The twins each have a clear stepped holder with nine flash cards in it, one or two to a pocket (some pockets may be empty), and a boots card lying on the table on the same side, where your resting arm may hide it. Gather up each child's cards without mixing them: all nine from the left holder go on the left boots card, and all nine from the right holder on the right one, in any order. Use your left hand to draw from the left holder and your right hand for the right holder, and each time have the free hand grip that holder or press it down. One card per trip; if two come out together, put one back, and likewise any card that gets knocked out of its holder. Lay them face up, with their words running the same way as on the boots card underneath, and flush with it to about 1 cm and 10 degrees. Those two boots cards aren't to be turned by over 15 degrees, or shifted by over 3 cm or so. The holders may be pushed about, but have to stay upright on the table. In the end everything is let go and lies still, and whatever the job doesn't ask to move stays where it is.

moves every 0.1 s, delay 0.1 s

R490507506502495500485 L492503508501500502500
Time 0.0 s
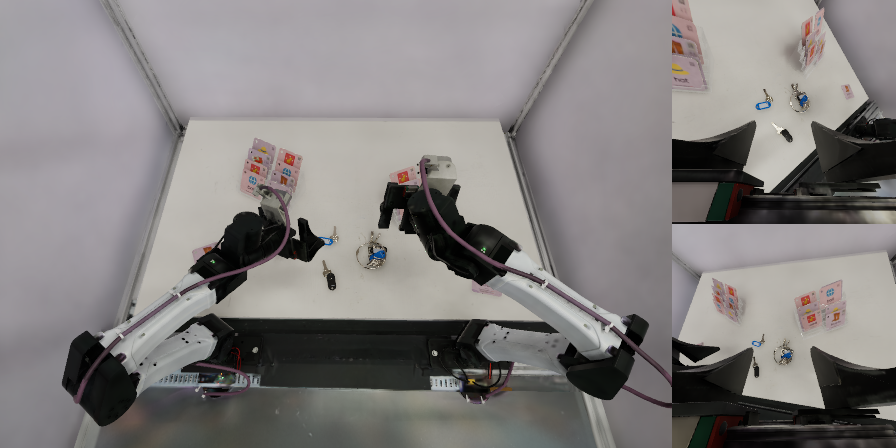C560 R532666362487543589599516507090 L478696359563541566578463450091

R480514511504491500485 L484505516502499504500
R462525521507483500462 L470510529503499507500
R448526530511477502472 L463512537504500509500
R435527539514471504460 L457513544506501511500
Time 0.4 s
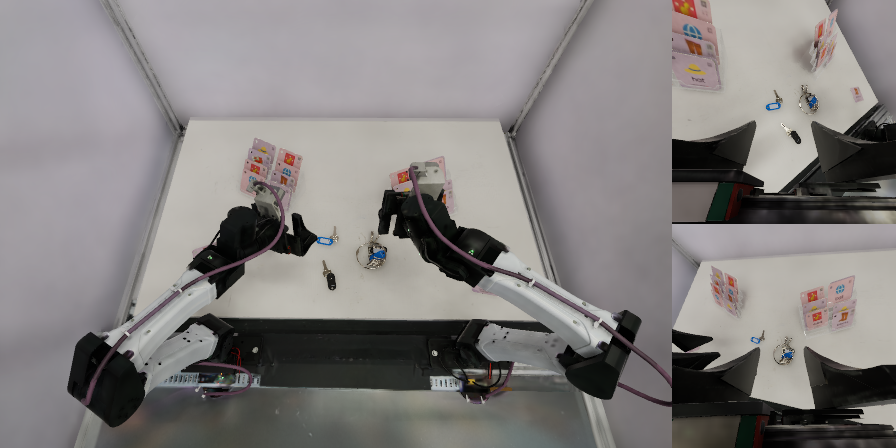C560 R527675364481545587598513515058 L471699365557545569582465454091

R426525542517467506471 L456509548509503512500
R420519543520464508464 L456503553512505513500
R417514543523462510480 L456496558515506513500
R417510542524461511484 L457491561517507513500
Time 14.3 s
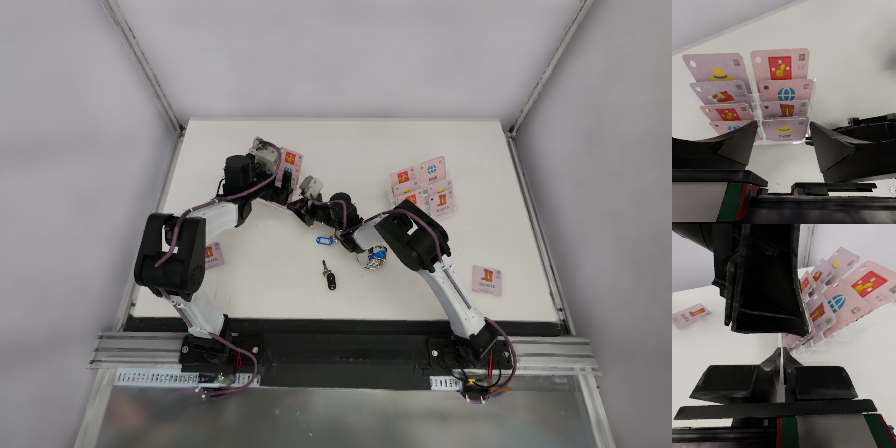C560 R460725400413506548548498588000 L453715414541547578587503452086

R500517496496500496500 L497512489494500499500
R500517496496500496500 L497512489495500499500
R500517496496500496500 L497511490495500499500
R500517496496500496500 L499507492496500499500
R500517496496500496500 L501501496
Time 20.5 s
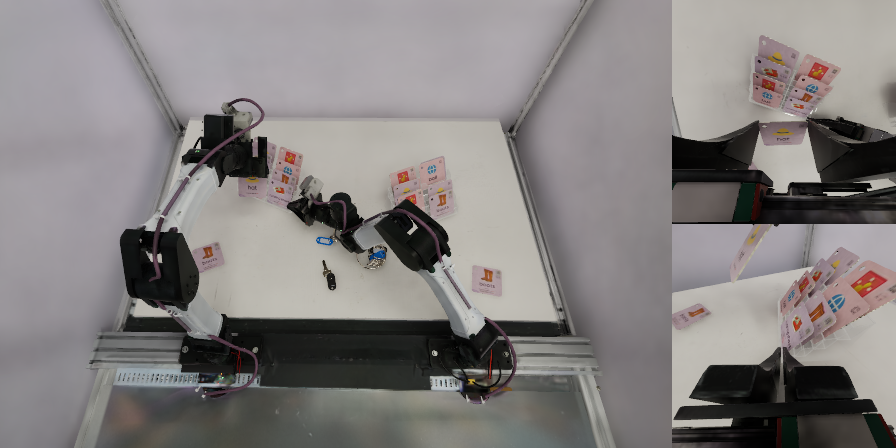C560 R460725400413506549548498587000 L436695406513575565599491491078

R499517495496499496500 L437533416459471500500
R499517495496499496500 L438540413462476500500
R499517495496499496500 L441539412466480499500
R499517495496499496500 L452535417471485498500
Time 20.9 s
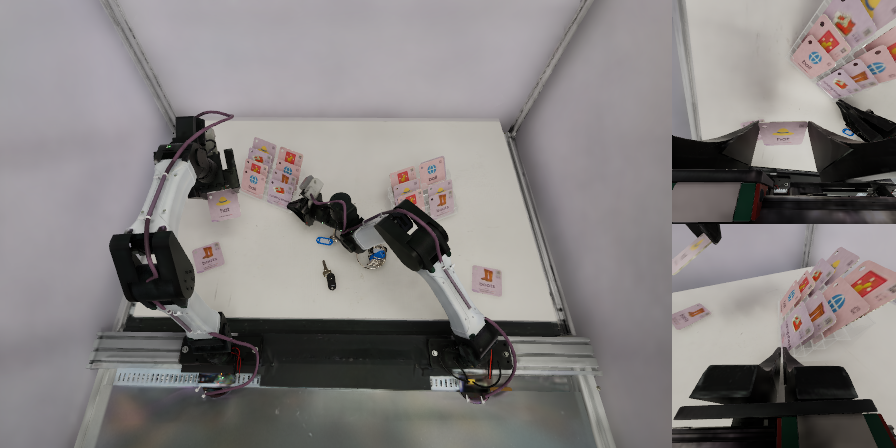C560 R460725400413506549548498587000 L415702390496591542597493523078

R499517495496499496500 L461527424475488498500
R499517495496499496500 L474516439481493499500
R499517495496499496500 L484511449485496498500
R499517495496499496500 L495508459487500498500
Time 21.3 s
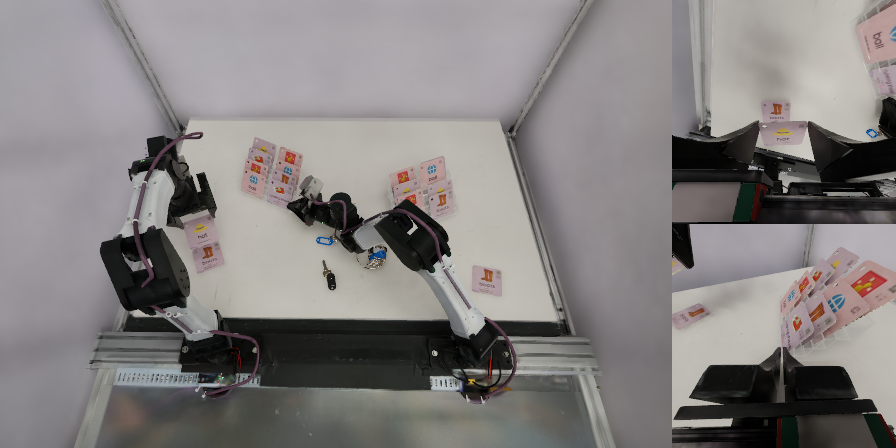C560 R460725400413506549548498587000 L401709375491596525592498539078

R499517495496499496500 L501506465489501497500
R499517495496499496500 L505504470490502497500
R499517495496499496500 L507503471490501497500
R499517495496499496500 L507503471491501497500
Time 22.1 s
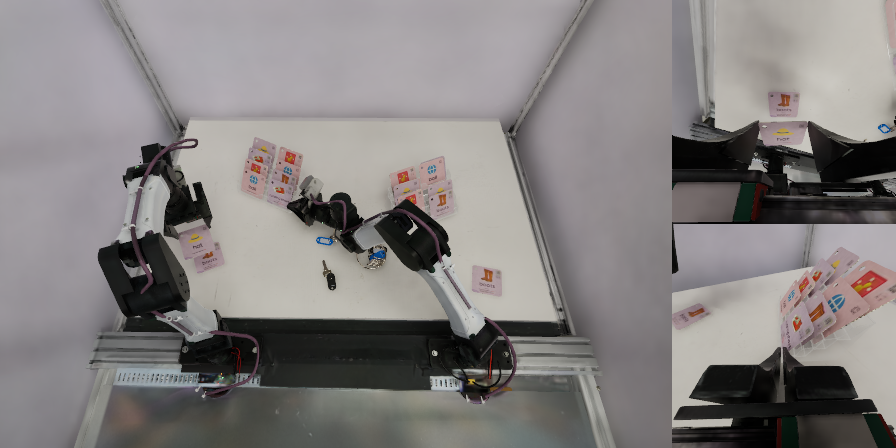C560 R460725400413506549548498587000 L400710369492598520592500539078

R499517495496499496500 L503502492496500498500
R499517495496499496500 L502501496
R499517495496499496500
R499517495496499496500 L501501502
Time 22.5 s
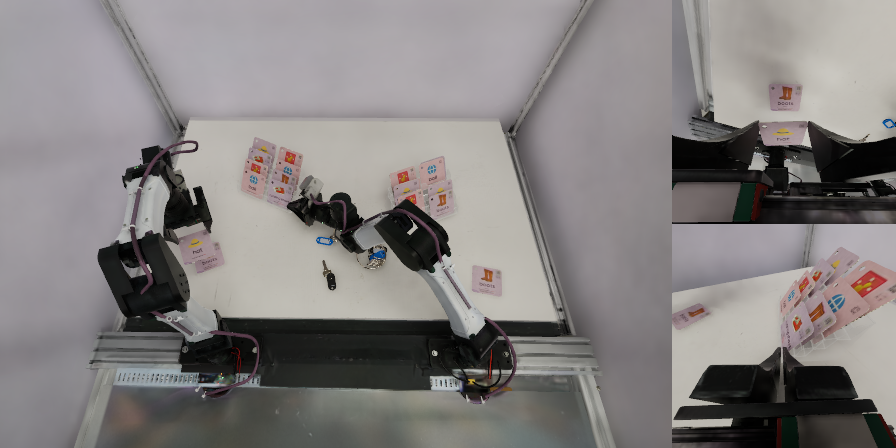C560 R460725400413506549548498587000 L401710365493599515592500539078

R499517495496499496500 L500501503
R499517495496499496500 L500501503
R499517495496499496500 L500501502
R499517495496499496500 L500501502
R499517495496499496500 L500501502
R499517495496499496500 L500501502
R499517495496499496500 L500501502
R499517495496499496500 L500500502
R499517495496499496500 L499508504
R499517495496499496500 L499517506
R499517495496499496500 L499530508500501500500
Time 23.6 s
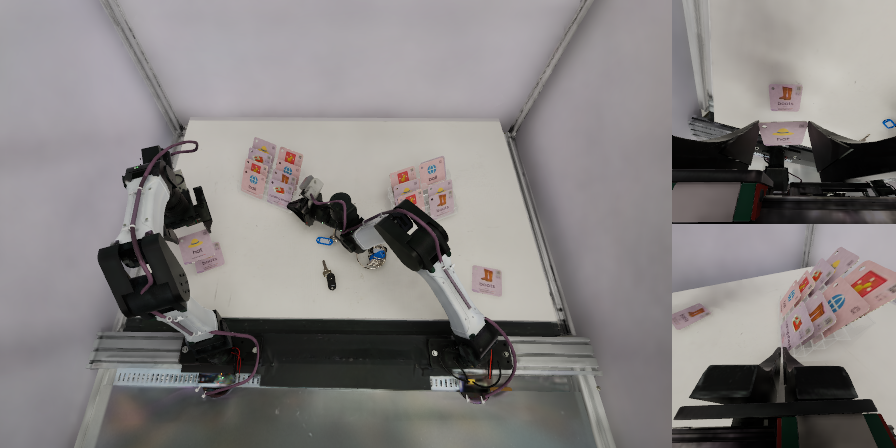C560 R460725400413506549548498587000 L400711366493599515592500539078

R499517495496499496500 L498539509
R499517495496499496500 L498542509
R499517495496499496500 L498540510
R499517495496499496500 L498530509503501501500
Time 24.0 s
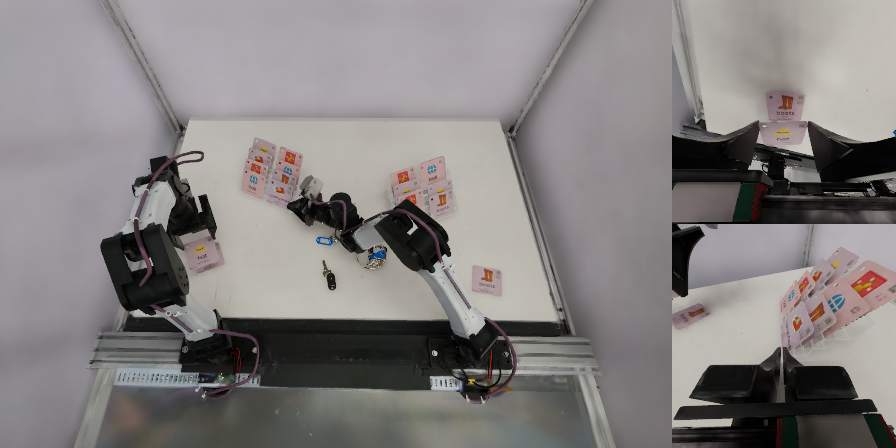C560 R460725400413506549548498587000 L400721366494599513592501539078

R499517495496499496500 L498523509503501501500
R499517495496499496500 L498513508503501501500
R499517495496499496500 L498508507
R499517495496499496500 L499505504
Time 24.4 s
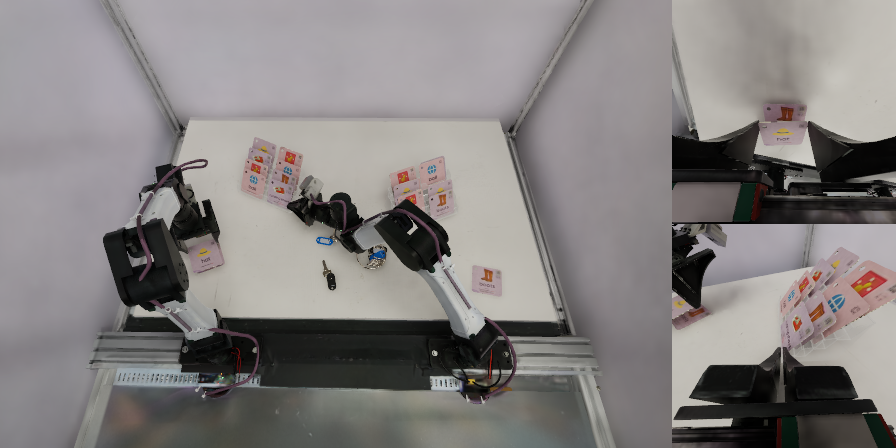C560 R460725400413506549548498587000 L400727368493599515592500538078

R499517495496499496500 L500505501
R499517495496499496500 L500505500
R499517495496499496500 L501505499
R499517495496499496500 L501504499
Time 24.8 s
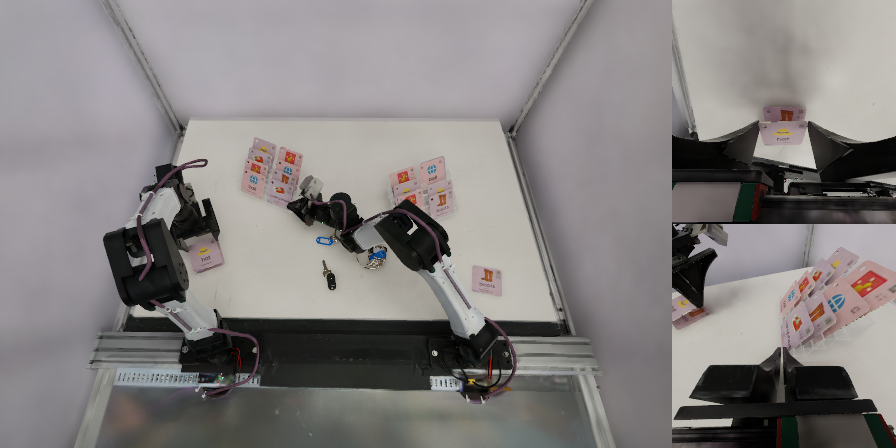C560 R460725400413506549548498587000 L400728368493598517592500538078

R499517495496499496500 L500503499
R499517495496499496500
R499517495496499496500
R499517495496499496500
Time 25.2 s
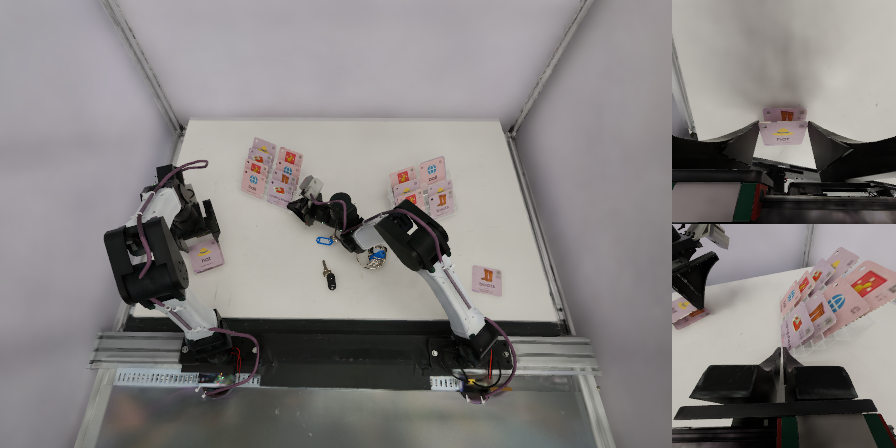C560 R460725400413506549548498587000 L400729368493599516593500538078

R499517495496499496500
R499517495496499496500
R499517495496499496500 L501500500500500500514
R499517495496499496500 L500500500500500500513
R499517495496499496500 L500500500500500500511
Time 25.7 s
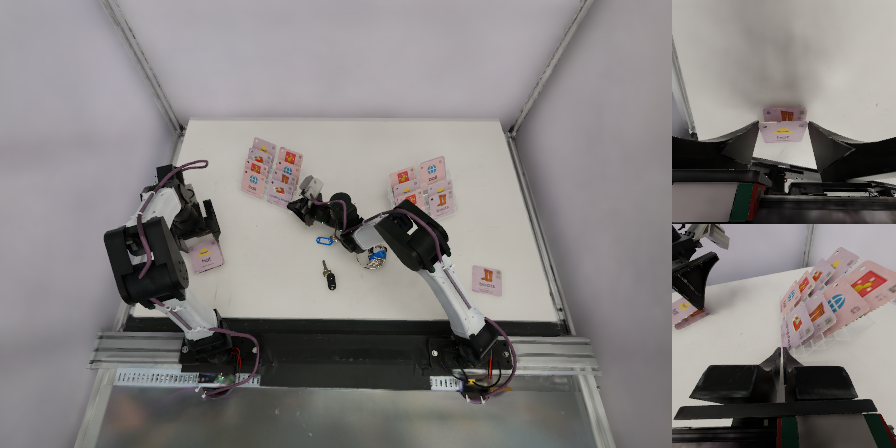C560 R460725400413506549548498587000 L400729368493599516593500538080

R499517495496499496500
R499517495496499496500
R499517495496499496500
R499517495496499496500 L501484501
R499517495496499496500 L502469502501501500500
R499517495496499496500 L512457518511508500500
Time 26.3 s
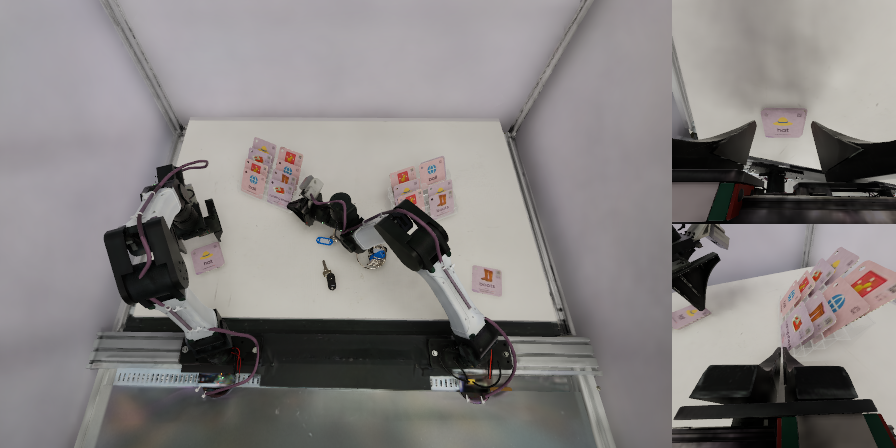C560 R460725400413506549548498587000 L400728368493599515593500538090

R499517495496499496500 L521449536522516500500
R499517495496499496500 L531452549532523500500
R499517495496499496500 L538455561538527500500
R499517495496499496500 L539462568542529500500
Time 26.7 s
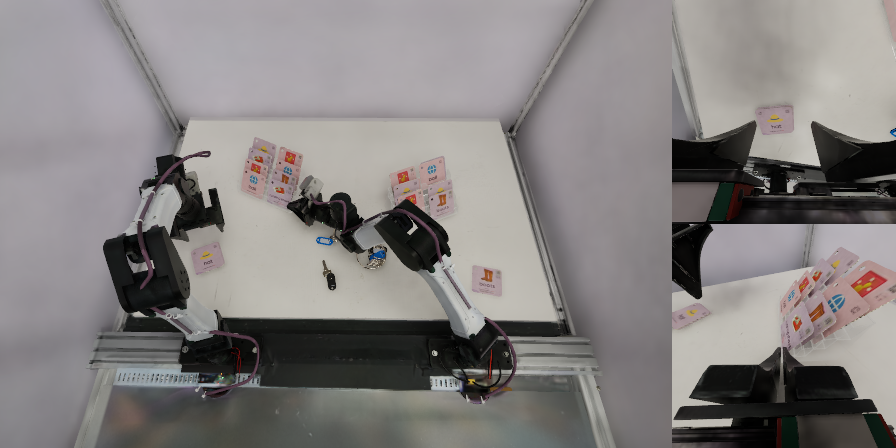C560 R460725400413506549548498587000 L405719375496595530597495526090

R499517495496499496500 L540470567542529499500
R499517495496499496500 L540473568543530499500
R499517495496499496500 L541469572546530500500
R499517495496499496500 L542465576549531500500
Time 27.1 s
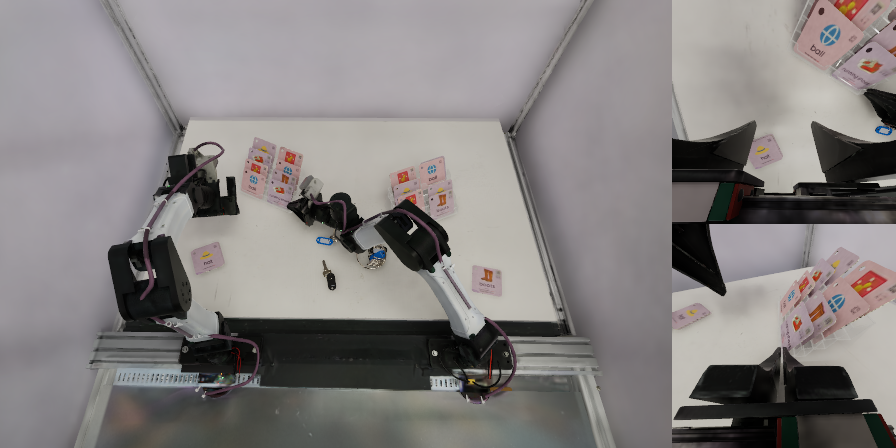C560 R460725400413506549548498587000 L413717389508583555600490501090

R499517495496499496500 L544465577549531500500
R499517495496499496500 L543473575544529500500
R499517495496499496500 L542479570540526500500
R499517495496499496500 L535483557531519500500
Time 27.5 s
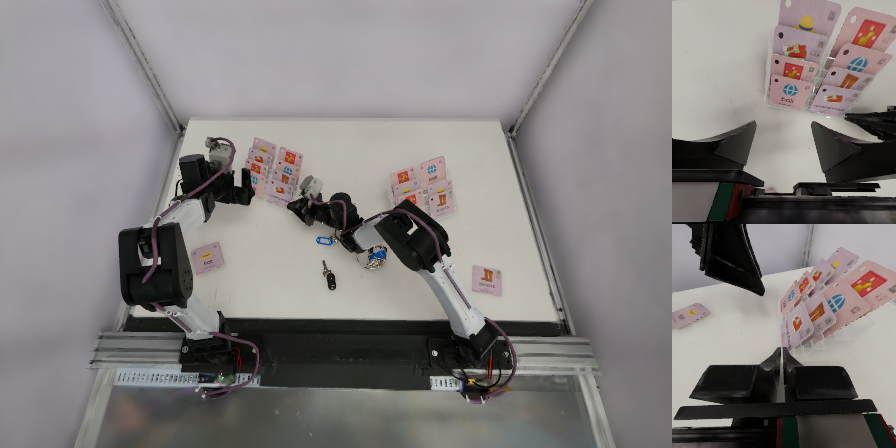C560 R460725400413506549548498587000 L423716408526559577596494472090

R499517495496499496500 L527483545524512500500
R499517495496499496500 L518476531518507500500
R499517495496499496500 L512470524515505500500
R499517495496499496500 L508467519513504500500
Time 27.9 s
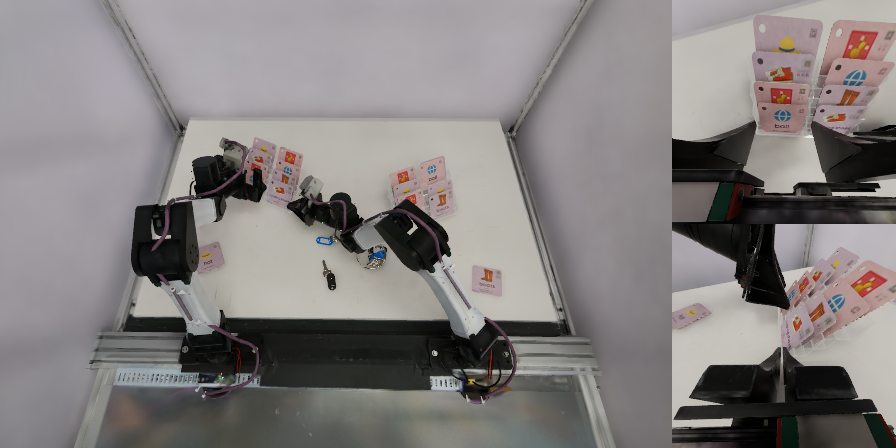C560 R460725400413506549548498587000 L431721420537546581591499459090

R499517495496499496500 L507469517512503500500
R499517495496499496500 L507473514510503500500
R499517495496499496500 L507475513509503500500
R499517495496499496500 L507478511508503500500
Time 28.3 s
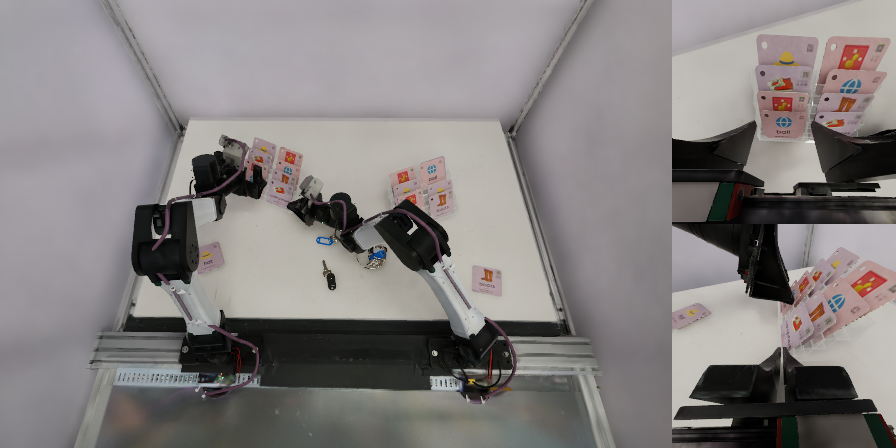C560 R460725400413506549548498587000 L431718422537542583591501458090

R499517495496499496500 L505485507505502500500
R499517495496499496500 L503493503
R499517495496499496500 L501498500
R499517495496499496500
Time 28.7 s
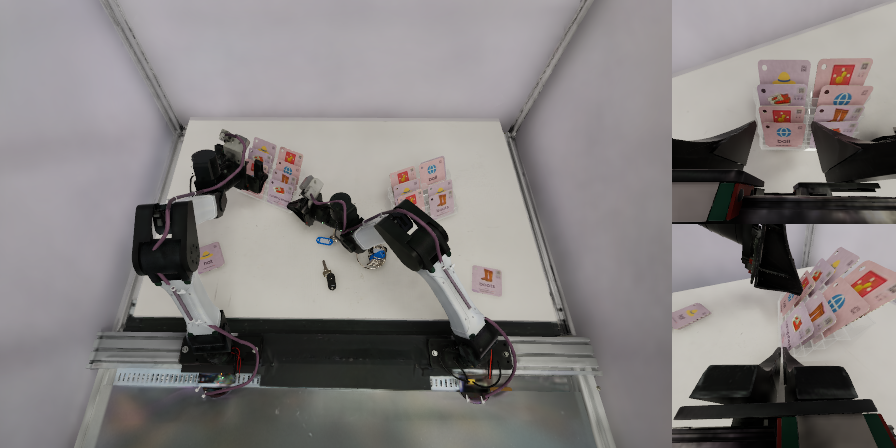C560 R460725400413506549548498587000 L433713425539537584590503456090

R499517495496499496500
R499517495496499496500
R499517495496499496500 L499502502502500499500
R499517495496499496500 L498505505504500498500
R499517495496499496500 L499508507504500498500
R499517495496499496500 L499514506
R499517495496499496500 L498520500
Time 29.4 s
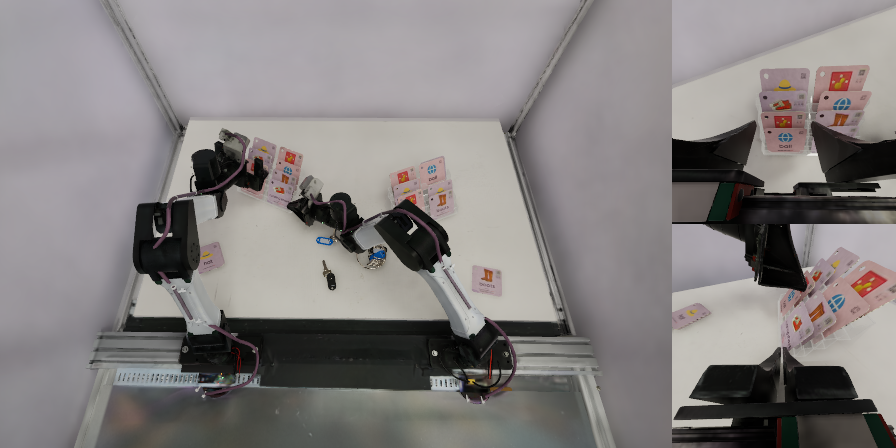C560 R460725400413506549548498587000 L433712427540533586590506456090

R499517495496499496500 L496521496
R499517495496499496500 L495520493
R499517495496499496500 L495523491497499499500
R499517495496499496500 L496524490495499499500
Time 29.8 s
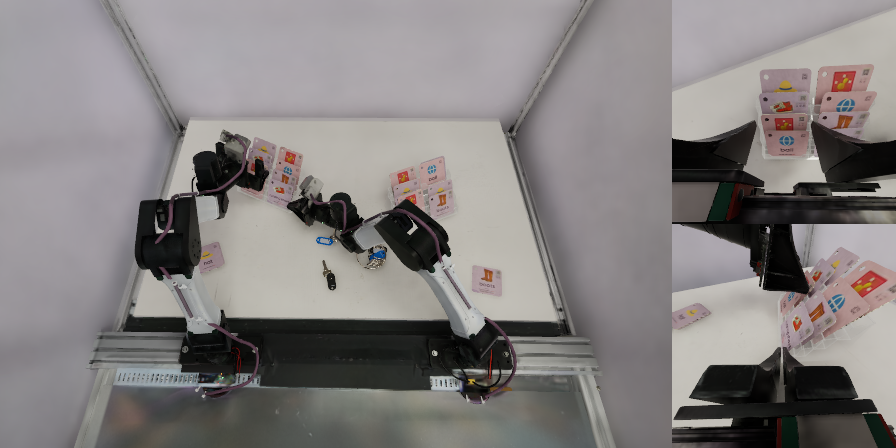C560 R460725400413506549548498587000 L433713428541530586589507456090

R499517495496499496500 L497523491495499499500
R499517495496499496500 L496520492495499499500
R499517495496499496500 L496520492495499499500
R499517495496499496500 L496521491495499499500
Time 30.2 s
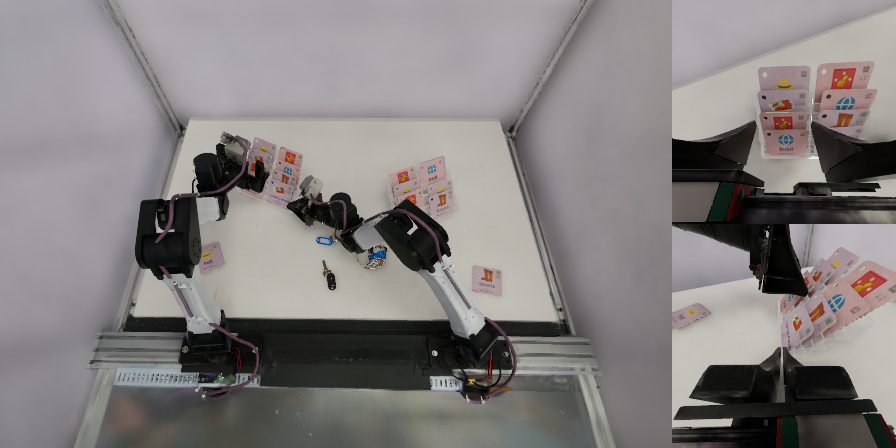C560 R460725400413506549548498587000 L433714427541530586589507455090

R499517495496499496500 L497521491495499499500
R499517495496499496500 L497519492495499499500
R499517495496499496500 L496512496496499499500
R499517495496499496500 L496503499
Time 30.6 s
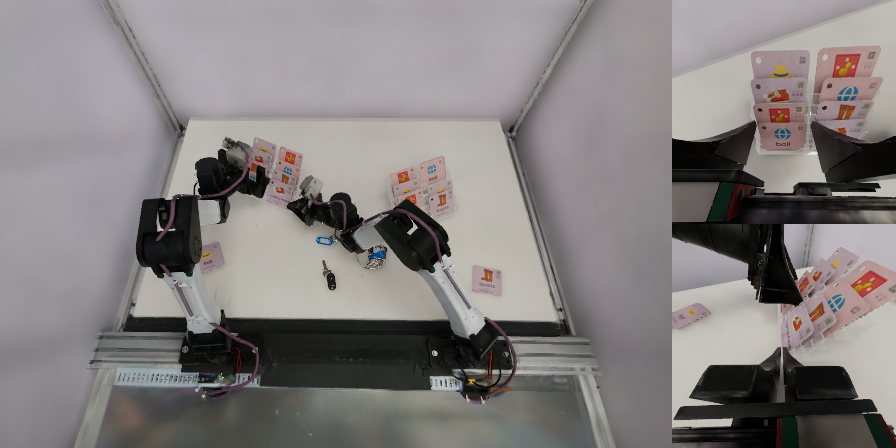C560 R460725400413506549548498587000 L434719425541533585589505455090

R499517495496499496500 L497499500
R499517495496499496500
R499517495496499496500
R499517495496499496500
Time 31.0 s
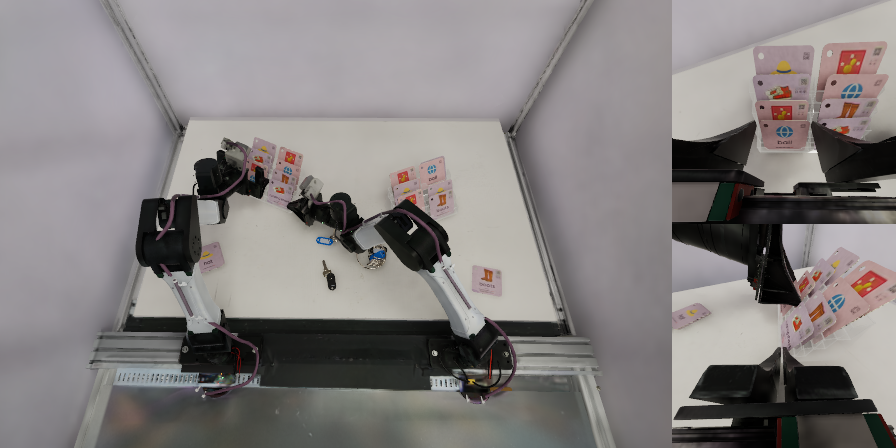C560 R460725400413506549548498587000 L433719425541534585589505456090

R499517495496499496500 L500499500500500499483
R499517495496499496500 L501499500500500499483
R499517495496499496500 L500499500500500499487
R499517495496499496500
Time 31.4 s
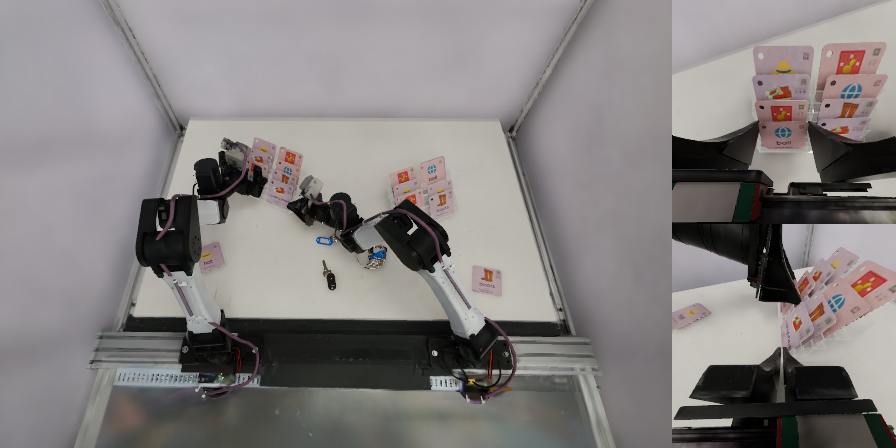C560 R460725400413506549548498587000 L433719425541534585589504455078

R499517495496499496500
R499517495496499496500
R499517495496499496500 L500497501500500500506
R499517495496499496500 L501495501
R499517495496499496500 L502489504
R499517495496499496500 L503482507
R499517495496499496500 L505466509
R499517495496499496500 L506450511
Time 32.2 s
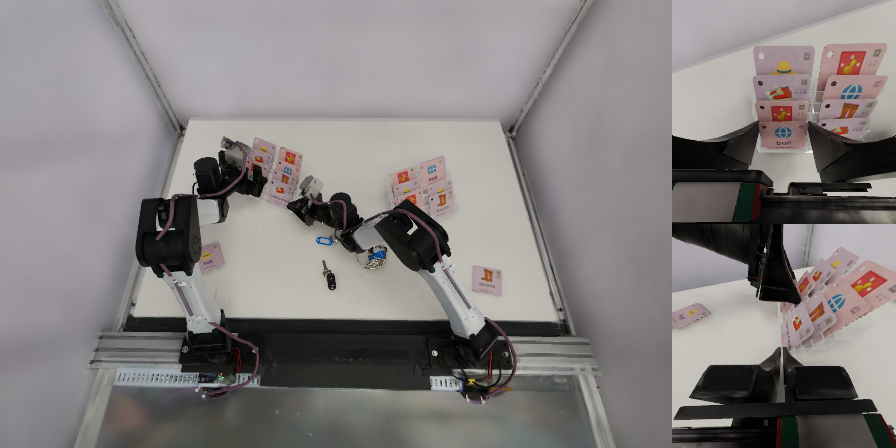C560 R460725400413506549548498587000 L433719425541535584589503455078

R499517495496499496500 L503428506500497501500
R499517495496499496500 L498413500498494501500
R499517495496499496500 L487430477487485501500
R499517495496499496500 L477458457476478502500
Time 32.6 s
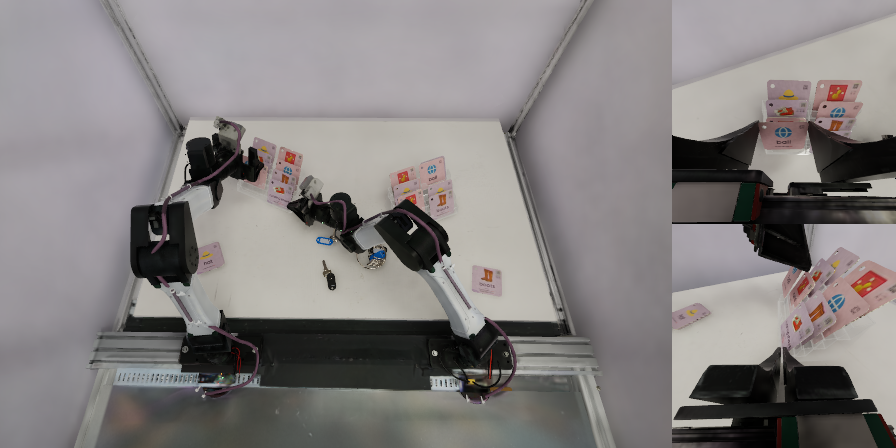C560 R460725400413506549548498587000 L432701428539536585591502458078

R499517495496499496500 L470498442464471501500
R499517495496499496500 L466525437458468501500
R499517495496499496500 L464535436456466501500
R499517495496499496500 L462535434456465502500
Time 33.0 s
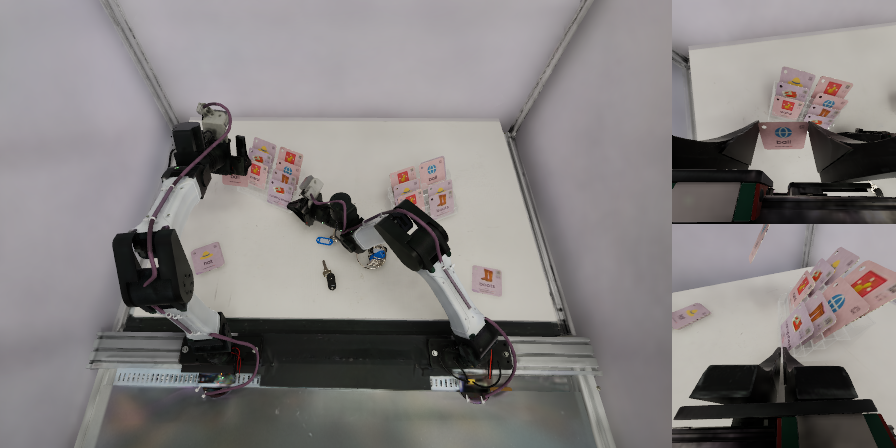C560 R460725400413506549548498587000 L426694417523553582597494476078

R499517495496499496500 L459530429460467503500
R499517495496499496500 L456528425464469504500
R499517495496499496500 L452535420468472504500
R499517495496499496500 L451536417472476504500
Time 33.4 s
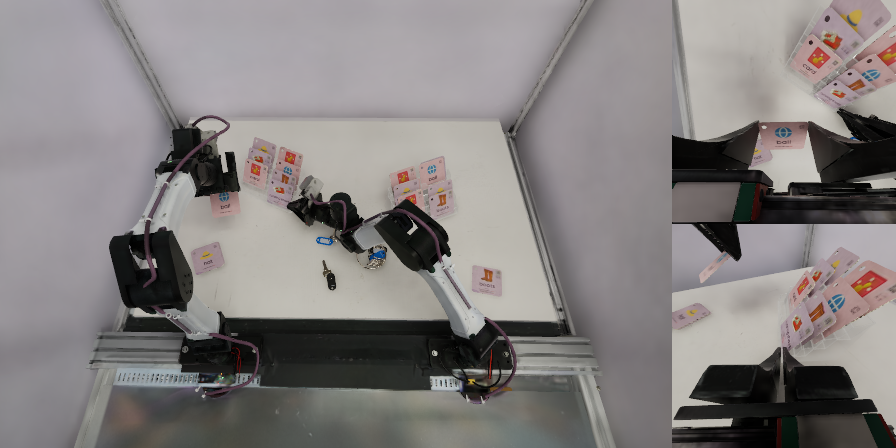C560 R460725400413506549548498587000 L417705399504581558599489508078

R499517495496499496500 L457538421477481504500
R499517495496499496500 L463537429480485504500
R499517495496499496500 L475535453487491504500
R499517495496499496500 L484535471492495505500
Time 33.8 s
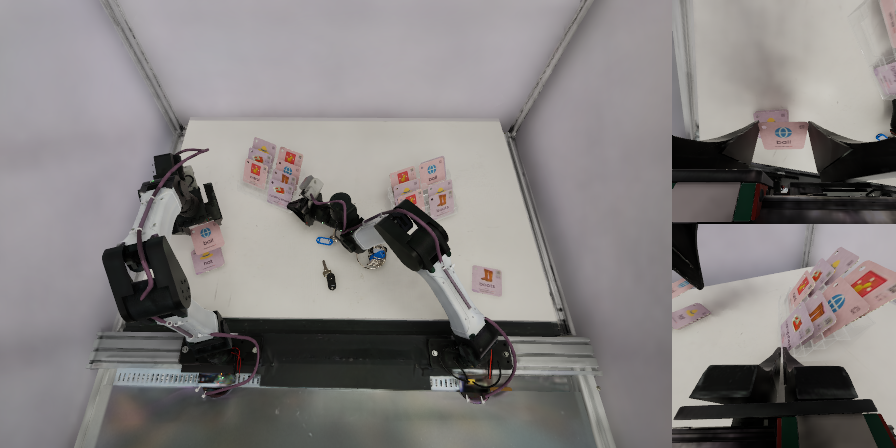C560 R460725400413506549548498587000 L403719374493594533594494535078

R499517495496499496500 L492528487496499505500
R499517495496499496500 L493521497500500505500
R499517495496499496500 L492514502501501505500
R499517495496499496500 L492513501500501505500
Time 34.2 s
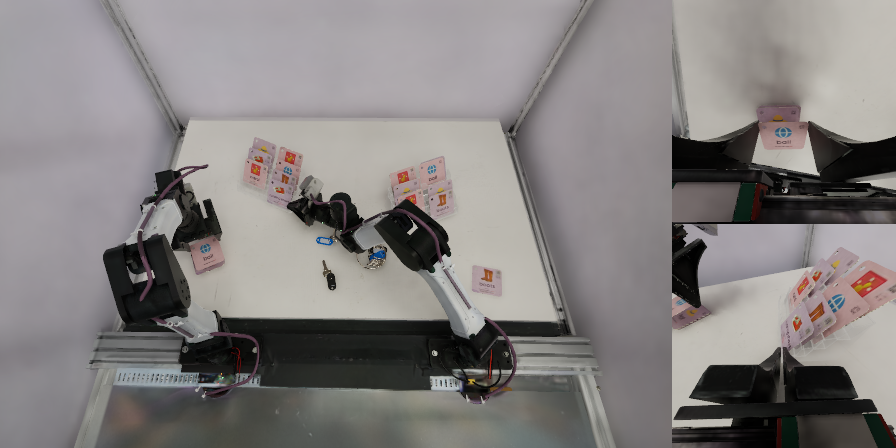C560 R460725400413506549548498587000 L402726368493596528592496538078

R499517495496499496500 L493511499498501505500
R499517495496499496500 L494508497498501504500
R499517495496499496500 L494506496497500504500
R499517495496499496500 L494505495497501504500
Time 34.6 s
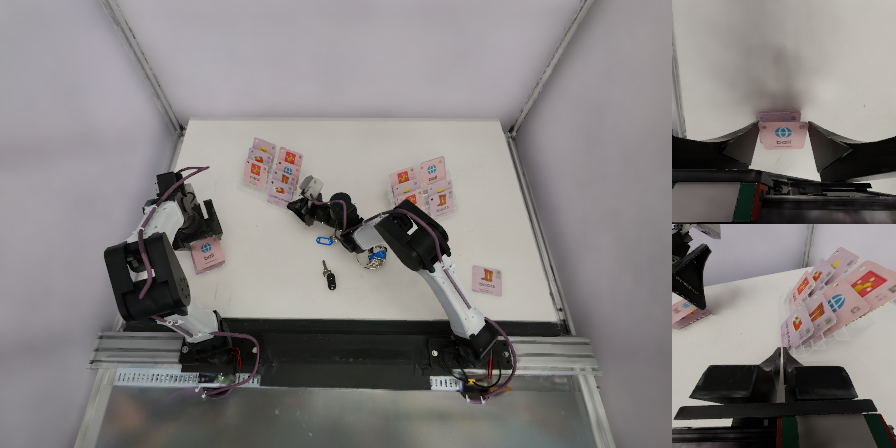C560 R460725400413506549548498587000 L401729370492595530593496538078

R499517495496499496500 L495505495497501504500
R499517495496499496500 L495505495497501504500
R499517495496499496500 L495505495497501503500
R499517495496499496500 L497504495497501503500
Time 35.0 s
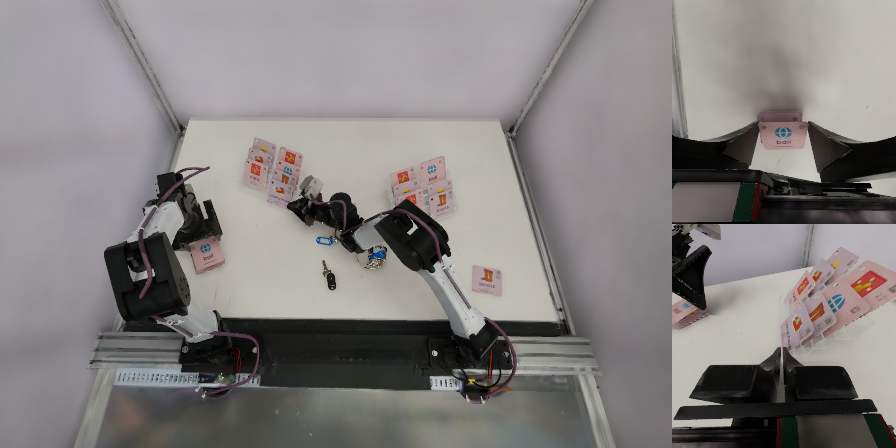C560 R460725400413506549548498587000 L401729370490595530592498538078

R499517495496499496500 L498502497
R499517495496499496500 L499500498
R499517495496499496500
R499517495496499496500
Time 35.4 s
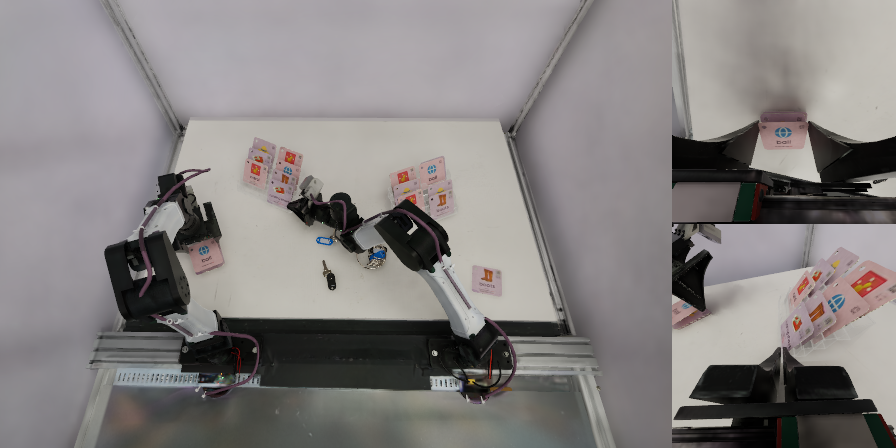C560 R460725400413506549548498587000 L400730369488595528593501538078

R499517495496499496500
R499517495496499496500
R499517495496499496500 L501500500500500499514
R499517495496499496500 L501500500500500499513
R499517495496499496500 L501500500500500499511
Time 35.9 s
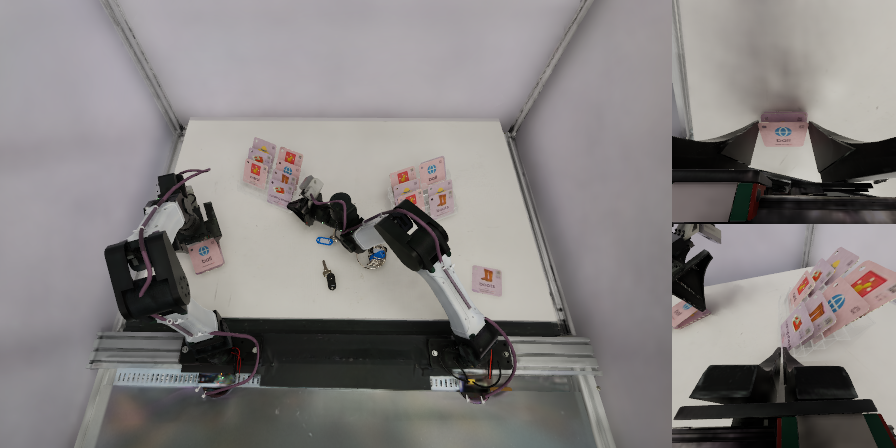C560 R460725400413506549548498587000 L400730369488595528593501537080

R499517495496499496500
R499517495496499496500
R499517495496499496500
R499517495496499496500 L502485501
R499517495496499496500 L503470501
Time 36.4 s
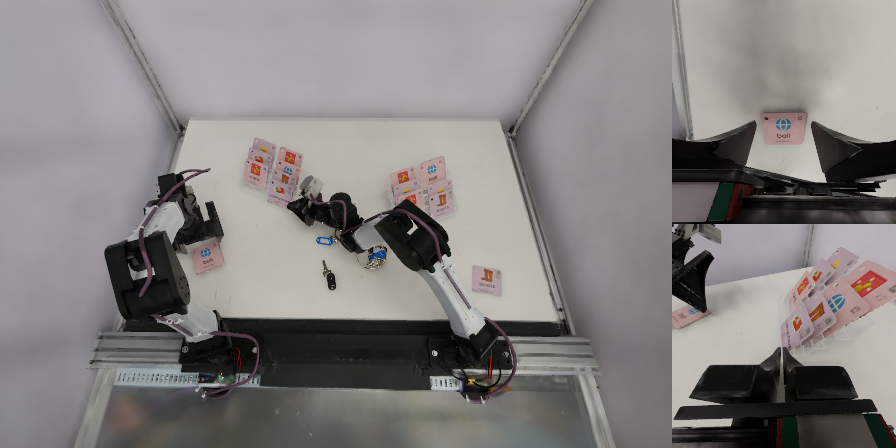C560 R460725400413506549548498587000 L400730369488595528593501537090

R499517495496499496500 L518457515509507499500
R499517495496499496500 L533446530519514500500
R499517495496499496500 L552449541528522500500
R499517495496499496500 L563453550534527499500
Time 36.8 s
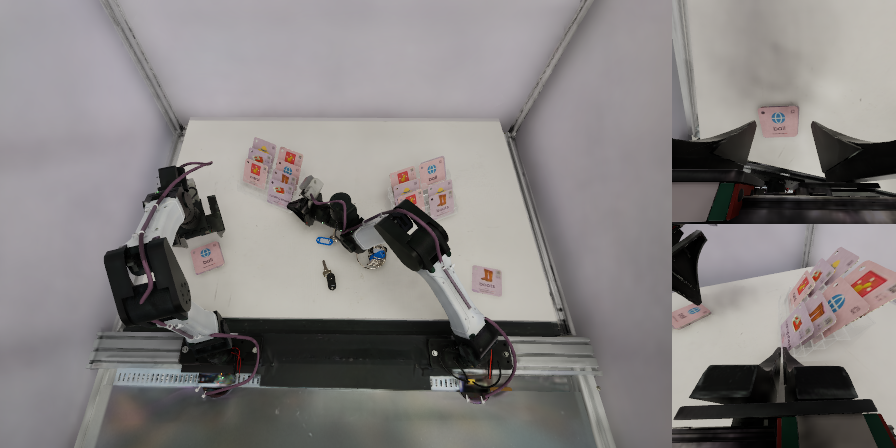C560 R460725400413506549548498587000 L404722371490594533595500531090

R499517495496499496500 L565461556537529498500
R499517495496499496500 L565469557537529498500
R499517495496499496500 L565472559538530498500
R499517495496499496500 L566468562541530498500
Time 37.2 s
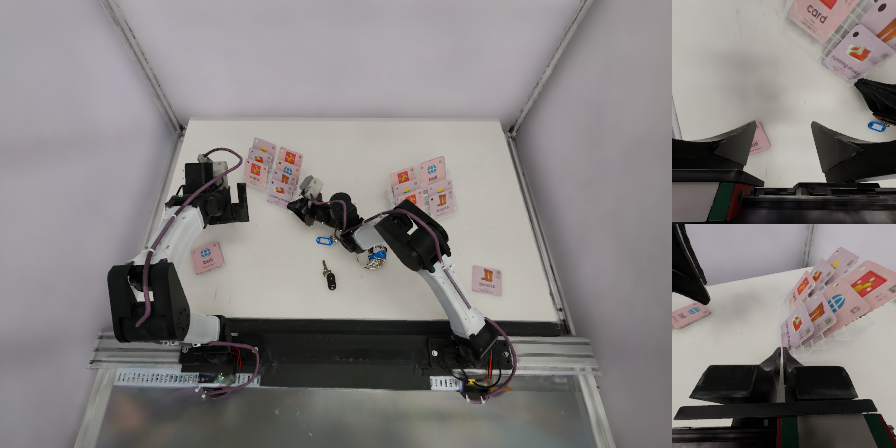C560 R460725400413506549548498587000 L423715384504581558600494502090

R499517495496499496500 L568467566543531497500
R499517495496499496500 L569469567543531497500
R499517495496499496500 L562483563537526497500
R499517495496499496500 L553491558532521497500
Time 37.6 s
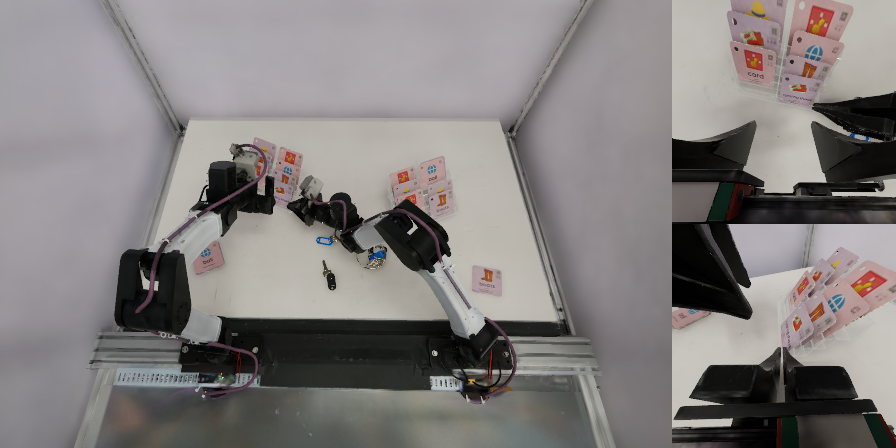C560 R460725400413506549548498587000 L439713398522562575597496475090

R499517495496499496500 L537494546525514497500
R499517495496499496500 L526493537520509497500
R499517495496499496500 L516483525516505497500
R499517495496499496500 L513476518514504497500
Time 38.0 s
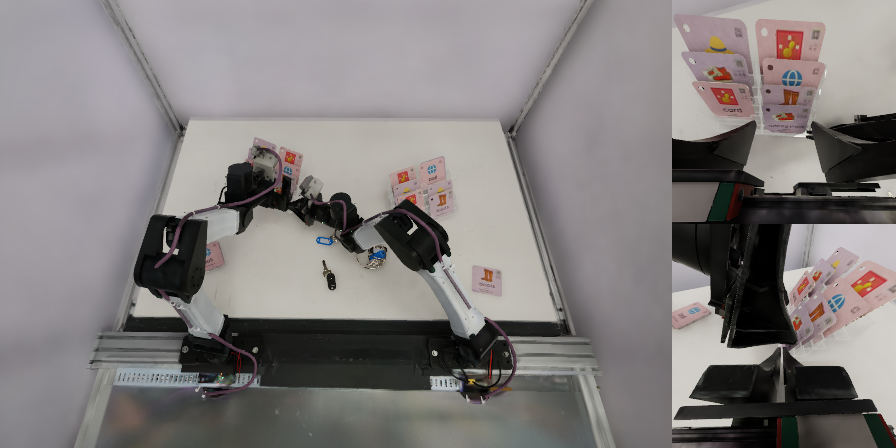C560 R460725400413506549548498587000 L451720411534550580592500460090

R499517495496499496500 L511474513512504498500
R499517495496499496500 L510477511510503498500
R499517495496499496500 L509479509509503498500
R499517495496499496500 L509480508508503498500
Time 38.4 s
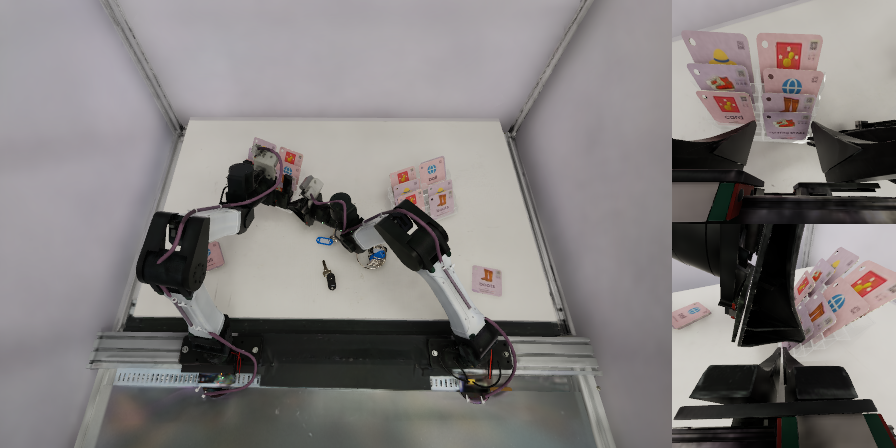C560 R460725400413506549548498587000 L451719413535546582592501460090

R499517495496499496500 L508482508507503498500
R499517495496499496500 L506486506506502499500
R499517495496499496500 L503489505504501499500
R499517495496499496500 L502492504
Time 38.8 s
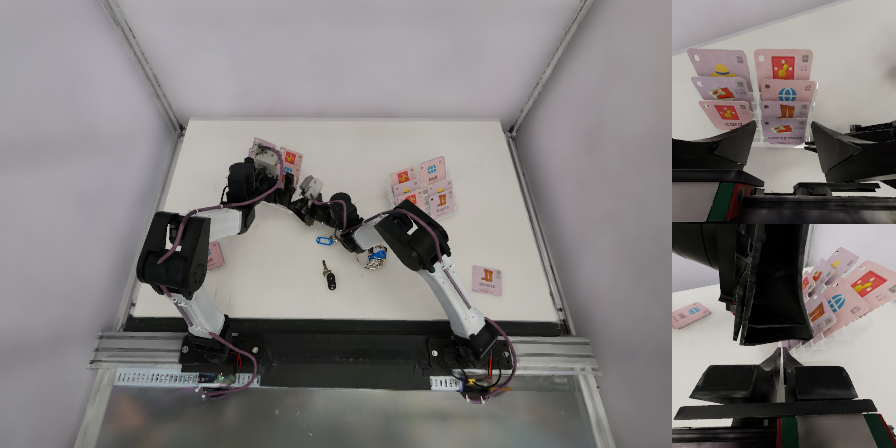C560 R460725400413506549548498587000 L453716414538541583591502458090

R499517495496499496500 L500495502
R499517495496499496500 L499497501
R499517495496499496500
R499517495496499496500
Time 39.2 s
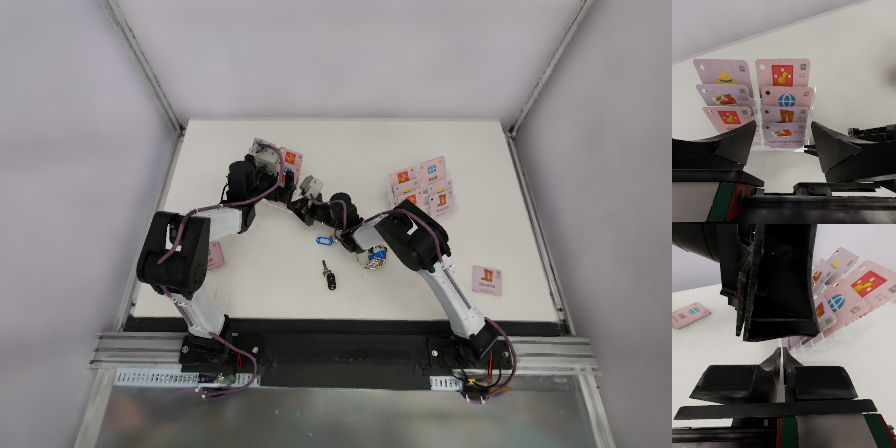C560 R460725400413506549548498587000 L454714415538539584590503457090

R499517495496499496500
R499517495496499496500 L500501503500499498500
R499517495496499496500 L500502506500498496500
R499517495496499496500 L501505507500498496500
R499517495496499496500 L501509507499498497500
R500517495496499496500 L499516503498498497500
R499517495496499496500 L498519498498498498500
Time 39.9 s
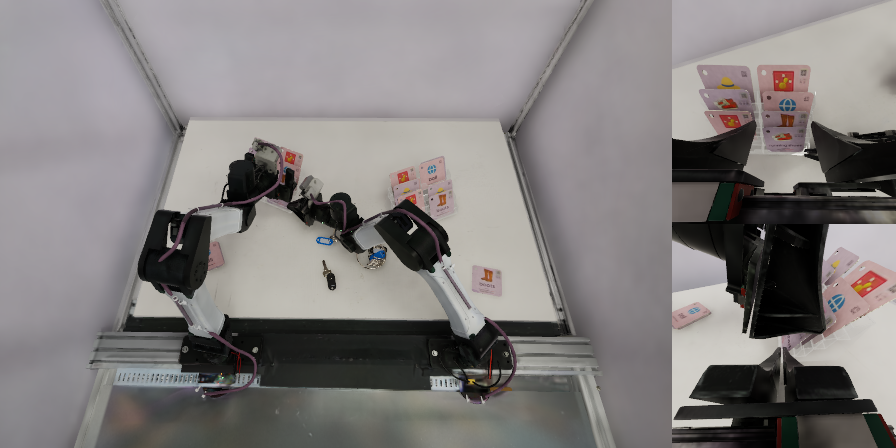C560 R460725400413506549548498587000 L454714417539537585591503458090

R499517495496499496500 L497518496498499498500
R499517495496499496500 L496520493497499498500
R499517495496499496500 L496523491496499499500
R499517495496499496500 L496524491495499499500
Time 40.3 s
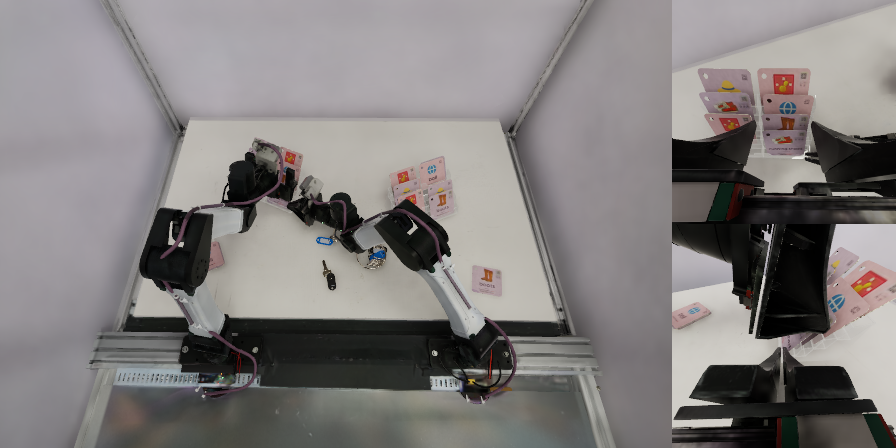C560 R460725400413506549548498587000 L455713418539534585590503457090

R499517495496499496500 L497523492494499499500
R499517495496499496500 L496521493495498499500
R499517495496499496500 L497521492494499499500
R499517495496499496500 L496521492494498499500
